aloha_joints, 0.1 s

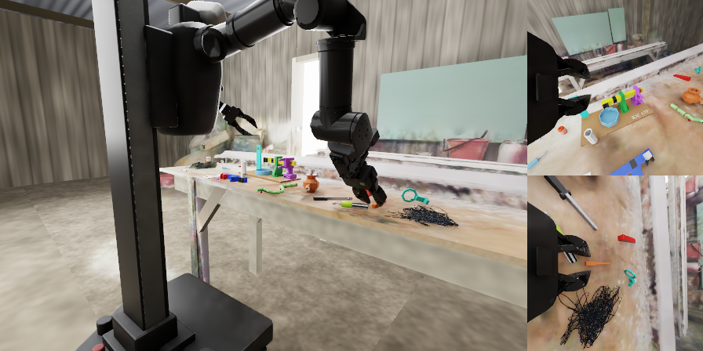R joints -33 -98 104 -102 -96 -33 -7, 288 -593 19, 69 -15 -71, -21 -98 0, 35. L joints 41 153 24 -142 48 36 33, 462 78 238, 70 -43 -57, -41 40 -82, 38. Camera -577 -840 258, 76 62 -18, 63 -77 0
[0.708, 2.674, 0.419, -2.485, 0.842, 0.621, 0.583, 0.41, -0.575, -1.712, 1.823, -1.780, -1.671, -0.570, -0.116, 0.37]

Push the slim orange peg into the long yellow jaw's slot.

[0.708, 2.674, 0.419, -2.485, 0.842, 0.621, 0.583, 0.41, -0.579, -1.700, 1.820, -1.767, -1.674, -0.567, -0.114, 0.36]
